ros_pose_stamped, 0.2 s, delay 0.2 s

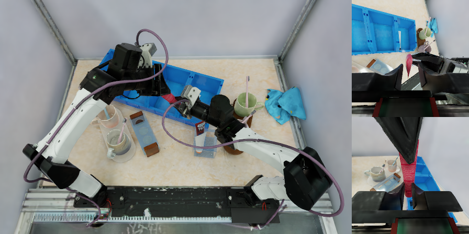R 300 2 266, 50 87 -1, 84 -48 26, 20. L 303 38 333, 53 -58 -62, -37 -82 44, 45. Camera -159 -26 964, 49 2 -87, 0 -100 -3
right_pose: {position: {x: 0.3000, y: 0.0015, z: 0.2664}, orientation: {x: -0.563, y: -0.433, z: -0.650, w: 0.270}}
right_gripper: {position: 0.0197}
left_pose: {position: {x: 0.3032, y: 0.0384, z: 0.3333}, orientation: {x: 0.895, y: -0.104, z: 0.329, w: 0.284}}
left_gripper: {position: 0.0447}

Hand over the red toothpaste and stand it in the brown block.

right_gripper: {position: 0.0000}
left_pose: {position: {x: 0.3072, y: 0.0407, z: 0.3256}, orientation: {x: 0.899, y: -0.091, z: 0.331, w: 0.271}}
left_gripper: {position: 0.0006}
